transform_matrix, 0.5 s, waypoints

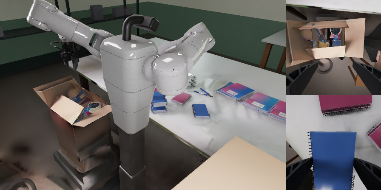R 300 129 80, 1 2 -100, 83 -55 0, 81. L -21 587 230, -2 0 -100, 10 -99 0, 90. Camera -534 -645 779, 58 63 -52, 74 -68 0
right matrix: 0.551 0.835 0.009 0.300 0.834 -0.551 0.015 0.129 0.018 -0.001 -1.000 0.080; gripper: 0.081
left matrix: 0.995 0.100 -0.017 -0.021 0.100 -0.995 0.000 0.587 -0.016 -0.002 -1.000 0.230; gripper: 0.090

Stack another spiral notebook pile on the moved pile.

right matrix: 0.549 0.836 0.010 0.300 0.836 -0.549 0.015 0.130 0.018 0.000 -1.000 0.058; gripper: 0.040
left matrix: 0.995 0.100 -0.017 -0.021 0.100 -0.995 -0.001 0.587 -0.017 -0.001 -1.000 0.230
